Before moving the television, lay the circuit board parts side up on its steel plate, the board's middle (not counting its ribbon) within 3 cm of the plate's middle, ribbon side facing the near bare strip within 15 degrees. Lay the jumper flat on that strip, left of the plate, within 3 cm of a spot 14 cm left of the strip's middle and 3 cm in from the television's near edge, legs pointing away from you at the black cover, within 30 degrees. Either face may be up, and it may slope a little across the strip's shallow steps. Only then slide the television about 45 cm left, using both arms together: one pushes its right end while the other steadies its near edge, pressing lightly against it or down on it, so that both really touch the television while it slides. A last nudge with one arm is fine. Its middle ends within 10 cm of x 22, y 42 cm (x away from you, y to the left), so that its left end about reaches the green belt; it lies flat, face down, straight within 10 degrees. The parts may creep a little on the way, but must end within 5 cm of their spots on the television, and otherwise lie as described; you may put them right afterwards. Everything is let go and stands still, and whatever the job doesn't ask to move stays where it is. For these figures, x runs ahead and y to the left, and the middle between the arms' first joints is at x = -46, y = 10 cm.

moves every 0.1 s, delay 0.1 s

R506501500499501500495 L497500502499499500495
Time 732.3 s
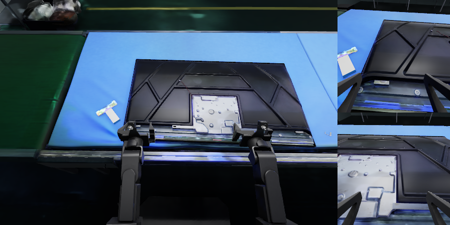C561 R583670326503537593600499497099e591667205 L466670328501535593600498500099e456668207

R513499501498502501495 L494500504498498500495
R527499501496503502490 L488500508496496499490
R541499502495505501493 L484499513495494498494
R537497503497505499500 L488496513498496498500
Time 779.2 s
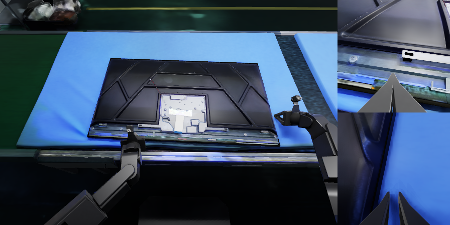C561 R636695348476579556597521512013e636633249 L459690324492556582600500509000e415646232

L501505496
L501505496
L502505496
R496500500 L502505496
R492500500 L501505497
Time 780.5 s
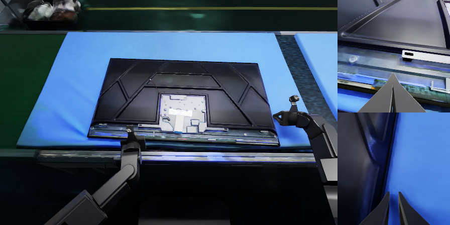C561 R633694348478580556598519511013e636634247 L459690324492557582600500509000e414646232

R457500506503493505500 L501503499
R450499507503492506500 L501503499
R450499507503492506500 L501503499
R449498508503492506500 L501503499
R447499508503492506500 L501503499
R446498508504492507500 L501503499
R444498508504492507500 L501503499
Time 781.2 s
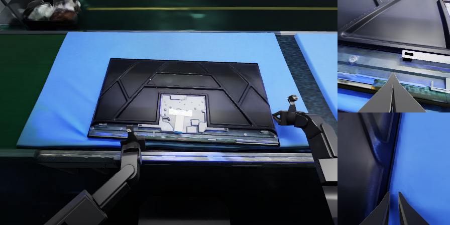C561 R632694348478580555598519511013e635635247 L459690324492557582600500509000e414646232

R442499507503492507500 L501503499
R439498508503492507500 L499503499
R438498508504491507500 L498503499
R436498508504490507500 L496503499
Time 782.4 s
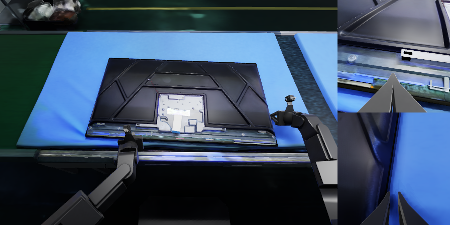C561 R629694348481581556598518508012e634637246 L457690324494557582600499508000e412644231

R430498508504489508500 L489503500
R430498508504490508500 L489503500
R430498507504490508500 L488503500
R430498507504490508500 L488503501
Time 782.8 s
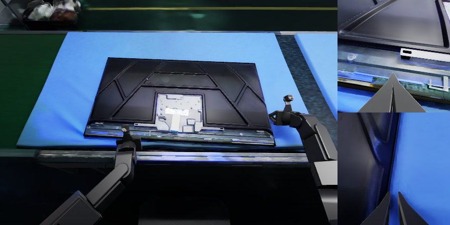C561 R627694348480581556598518509012e634638245 L455690324494557582600499508000e411644231

R429498507504490508500 L487502501
R431498506504490508500 L488499502
R431498506504490508500 L488499502
R432498505503490507500 L489499502
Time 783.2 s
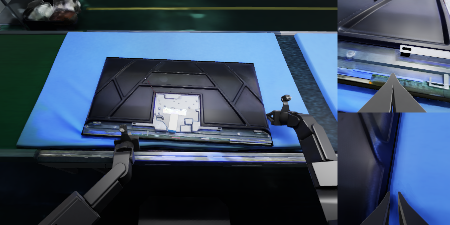C561 R625694348480580556598518509012e633639245 L452691324494558581600499508000e410643230

R432498505503490507500 L489499502
R432498506504490508500 L488499503
R432498505504490508500 L488499503
R432499504503490508500 L488499503
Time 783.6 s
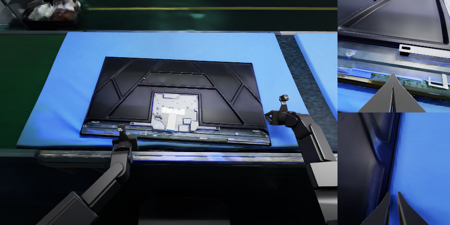C561 R622694348480580556598518509012e632640245 L451691325494558581600499508000e409642230

R432499504503490507500 L488499503
R432498504503491507500 L488499503
R432498504503490508500 L488499502
R432498504504490508500 L487499502
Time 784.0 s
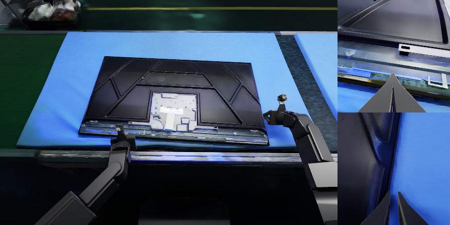C561 R620694349480580556598518509012e631640245 L449691325494558581600499508000e408641230

R432498504503490508500 L487499502
R432499503503490507500 L488499503
R432498504503491507500 L487499503
R432498503503491508500 L488499503
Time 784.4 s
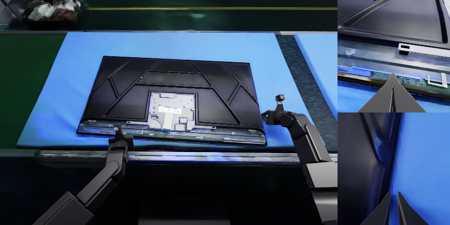C561 R618694349480580556598518509012e630641245 L447691325494558581600499508000e407640229

R432498503503490508500 L487499502
R433498502503490508500 L487499502
R500500500500500500500 L500500500500500500500
R500500500
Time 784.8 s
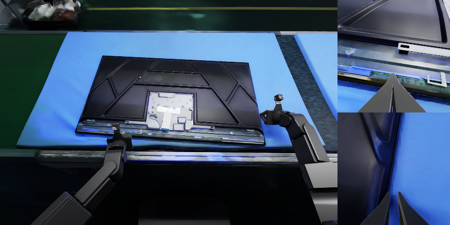C561 R617694349480580556598518509012e630642245 L445691326495558581600499507000e407639229

R497500500
R493500500
R493499501
R496498501501498502500 L499497500
R500498501501497503500 L499494500
R502498501501498502500 L501494501
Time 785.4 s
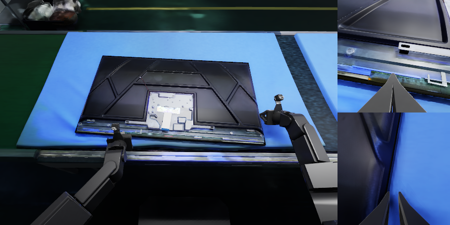C561 R617694349479580556598518510013e630642245 L445691326494558581600499508000e407639229

R504499500501499502500 L501491501502500501500
R507498501501498502500 L501489502
R509498501 L502488502
R508496503 L502489503
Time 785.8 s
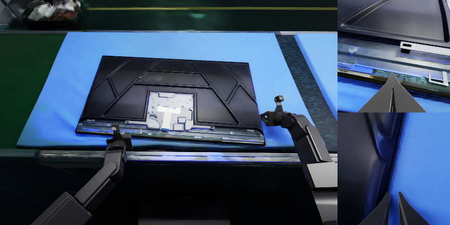C561 R617695348475579555597520514013e631641245 L444691325493559580600500509000e407639229

R506496502 L502489503503501500500
R504496502 L502489504503500500500
R504496502 L502489504503501500500
R504496502 L503490505503501500500
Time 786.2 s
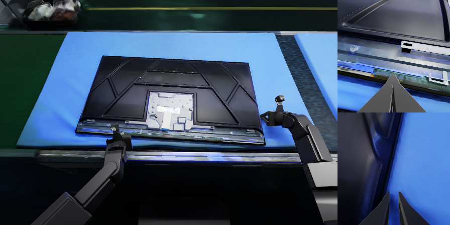C561 R618695348475580555597521514013e631640245 L444691324492559580599500510000e407639229

R503496502 L502490505503501500500
R502497502 L502490505503501500500
R500498501 L501492504
L500494503
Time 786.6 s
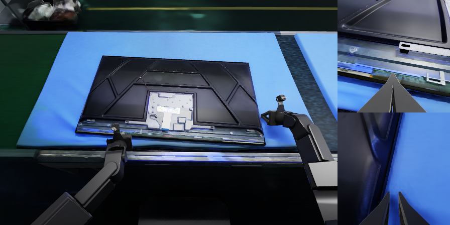C561 R619694348475579556597521514013e631640245 L445690325493559581600499509000e407639229

L499496503
L499497502
L499497502
L500498502
L500498501
hold
R502498500
R505495500
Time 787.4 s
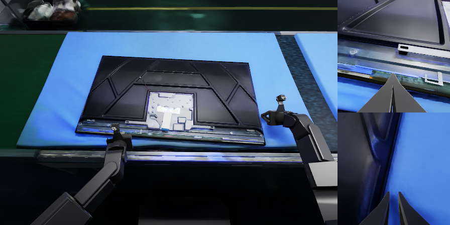C561 R619694348475579556597521514013e631640246 L445689325493558581600500509000e406639229

R505494510500501500500
R505494520
R501496529500502500500
R496504528499503500500
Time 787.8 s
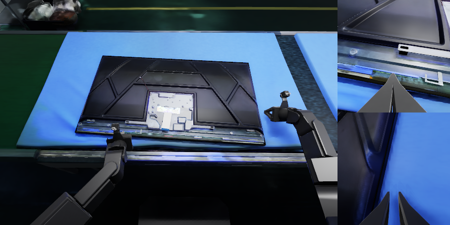C561 R623690353477579557597520512013e632637249 L445689325493558581600500509000e406639229

R487515518
R484520509
R489519500
R491516498
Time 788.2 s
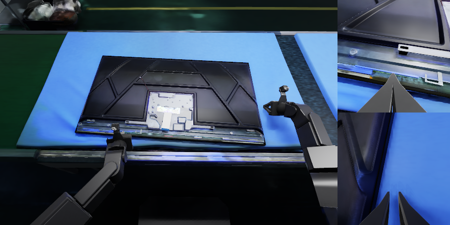C561 R624692360478579558598520509013e629635257 L445689325493558581600500509000e406639229

R484510500 L500502504
R479508500 L500503506
R475506500 L500504509
R474504501 L500506510
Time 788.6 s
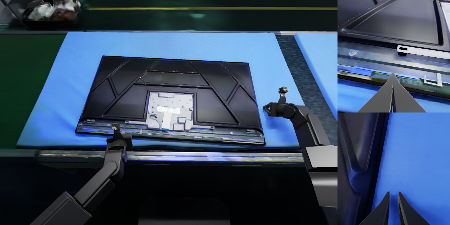C561 R624693360479579558598520507013e628635257 L445689326494558582600500508000e406639229

R470505500500496501500 L500507508
R467507499499496502500 L502508505
R461507500500495503500 L505509502
R456506501501494503500 L506510502
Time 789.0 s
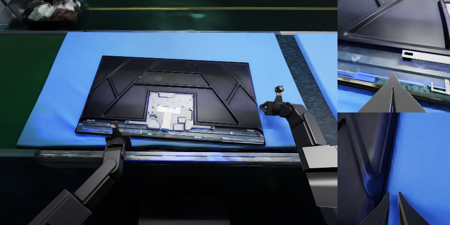C561 R618692361478578558597521509013e627636257 L443689328492557582600501509000e407639230

R458506500500493503500 L506509501
R451506501501492504500 L505508501
R451505502501492504500 L505506501
R449506501501491504500 L505506501
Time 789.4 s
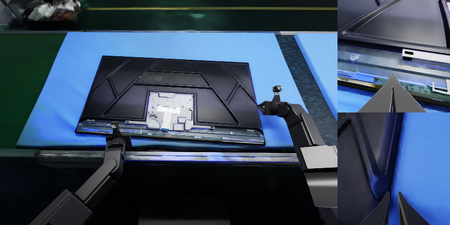C561 R617692361478578558597521509013e626637257 L443690328492557582600501509000e407639230

R448505501501492504500 L505506501
R447506501500492504500 L506506501
R445505501501492505500 L505506501
R443505501501491505500 L505506501
R441505501501491505500 L504506501
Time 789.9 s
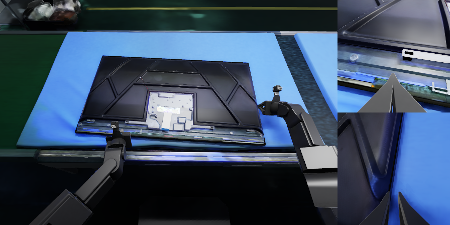C561 R617692361479578558598520509013e626637257 L443690328492557582600501509000e407639230

R439505501501491505500 L504506501
R437505501501491505500 L501505501
R436505501501490505500 L499505501
R434505501501490506500 L498505500
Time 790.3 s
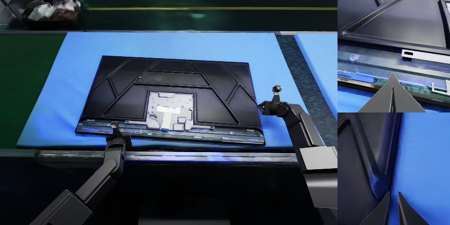C561 R617692361480579558598519508012e626638257 L444690328492556582600501509000e407639230

R433505501501490506500 L495505499
R432505501501490506500 L494505499
R431505501501490506500 L492505499
R431506501501490506500 L491505499
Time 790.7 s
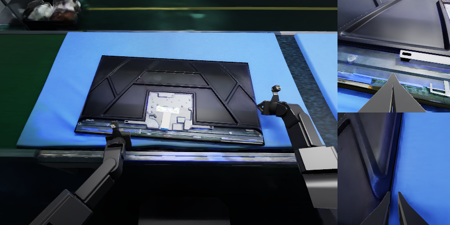C561 R616692361480579558598519507012e626638257 L443690329493556583600500508000e407639230

R430506501502490506500 L491506499
R430506500501489506500 L491506498
R429507499501489506500 L489506498
R428506500501490507500 L488506498497499500500
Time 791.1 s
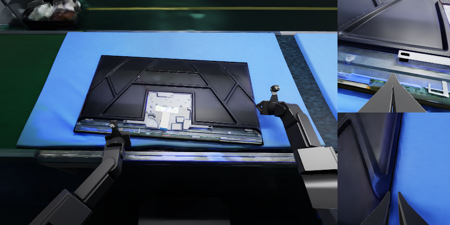C561 R614692361481579558598519507012e625639257 L442690330494556583600499508000e407639230

R428506500501490507500 L487506498497499501500
R428507500501489507500 L487506498
R428507499501489506500 L487506498
R429507499501490506500 L487506498
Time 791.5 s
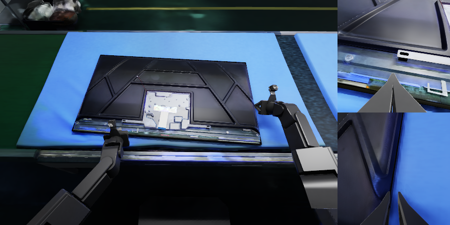C561 R612692362480579559598519508012e624639257 L441690330494556583600499508000e406638230

R429508498500490506500 L487506498
R429508498500489506500 L486506498
R429508498500489506500 L487506498
R430508497501490506500 L486506498
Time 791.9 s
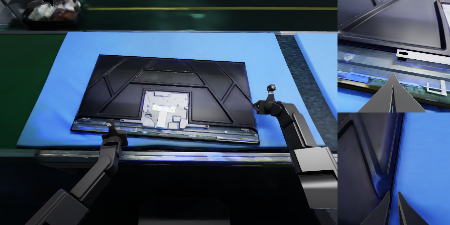C561 R610691362480578559598519508012e623640257 L439690331494556583600499508000e405638230

R429508497501490506500 L486506498
R429509496500489506500 L486506498
R430509497500489506500 L486506498
R430508496500490506500 L486506498
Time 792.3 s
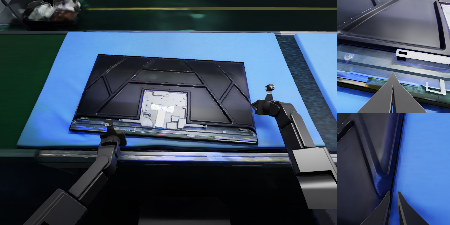C561 R608691362480578559598519508012e623641257 L437690331494556583600499508000e405637230

R430509496500490506500 L486506498
R429509496500490506500 L485506498
R430509496500490506500 L485506498
R430509495500489506500 L485506497
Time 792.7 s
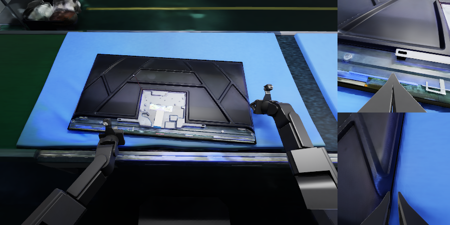C561 R606691362481578560598519507012e622641257 L436690332495556583600499507000e404636230

R430509495500489506500 L486506497
R431509495499490506500 L486506497
R430510494499490506500 L485506498
R430509494500490506500 L485506498
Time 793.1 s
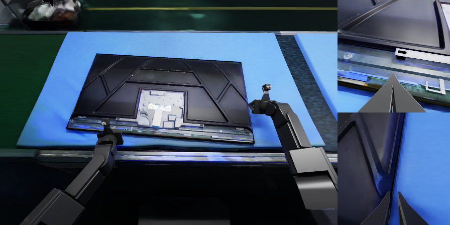C561 R604691362480578559598519508012e621642257 L434690332495556583600499507000e404635230

R430510494500490506500 L485506498498498501500
R430510494499489506500 L485506497
R431510494499490506500 L485506498
R432510494499490506500 L486506497
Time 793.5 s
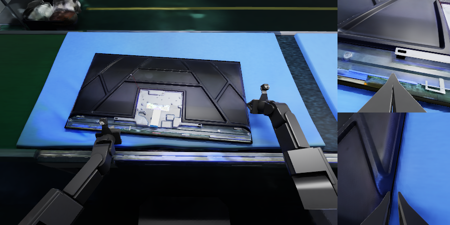C561 R602691363480578560598519508012e620643257 L432690333494556583600499508000e403635230

R432510494499490506500 L486505497498498501500
R433510493499490506500 L488505497
R435510493499490506500 L489504497
R441511493499490505500 L491503497
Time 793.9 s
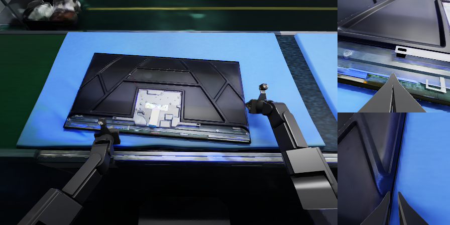C561 R601690363480578559598519508012e619643257 L430691333494556583600499508000e403635230

R447512493499491505500 L492503497
R458513493499493504500 L492503497
R467514493498494503500 L492502498
R474515492498495502500 L493502498
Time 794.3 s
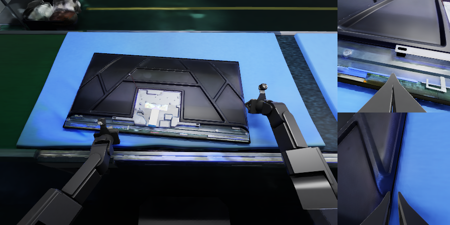C561 R600690363479578560598519509012e619643257 L430691332494557582600499508000e403634230

R479515492498496502500 L494502498
R482515492497497502500 L494502498
R485514492497497502500 L495502499
R488514492497498501500 L496501499
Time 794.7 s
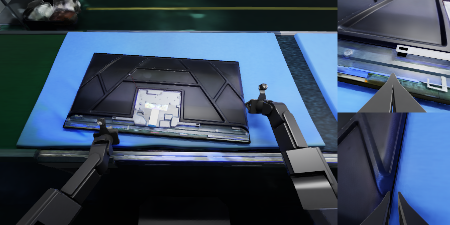C561 R600690363479577560598520510012e619643257 L429691332494557582600499508000e402634230

R491515492497498501500
R494514492497499501500
R497515492497499500500
R498515492496500500500
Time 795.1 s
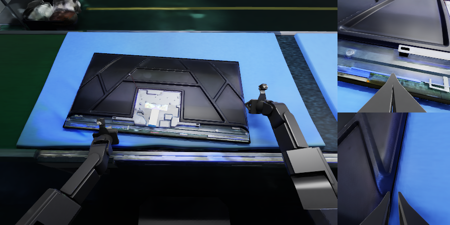C561 R600690363478577560597520510013e620643257 L429691332493557582600499509000e402634230

R497515492496500500500e494506497
R495512494
R494509496
R490508496
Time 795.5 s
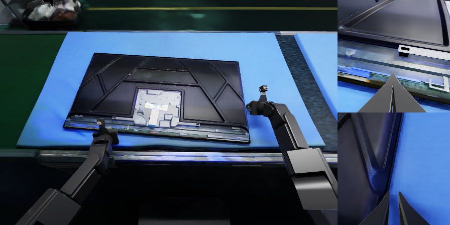C561 R602692361479579558598519509013e620643257 L429691332493557582600499509000e402634230

R489507497
R489507497
R491506497
R493505498
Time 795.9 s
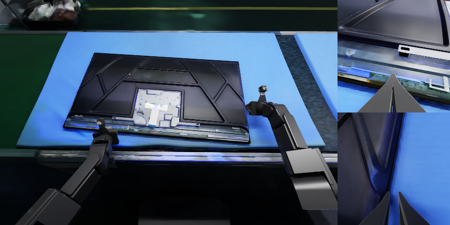C561 R601693361479579558598520509013e619644256 L429691332493557582600499509000e402634230

R493505498
R493505498
R494505498
R494504498
R494505498
R494505498
R494505498
R494505498
R494505498
R494505498
R494505498
R497504498
R501503498
R507503499
R513503500499501500500
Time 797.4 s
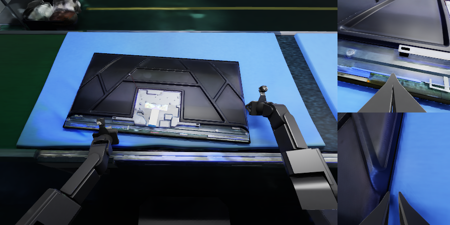C561 R601693361478578558597520510013e619644256 L428691332493557582600499509000e402634230

R514504500
R514506500
R509506499 L500501502
R502499501 L500501504
